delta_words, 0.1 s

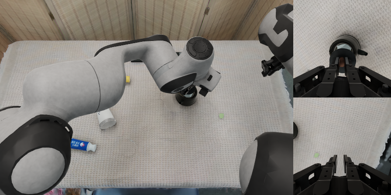R 447 626 371, 0 100 0, 97 0 23, 14. L 177 733 365, 13 98 16, -57 20 -80, 11. Camera 856, 0 92 39, 100 0 0

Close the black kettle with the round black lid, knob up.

R right 0 close 1 L right 5 away 8 tipaway 1 cw 1 close 10
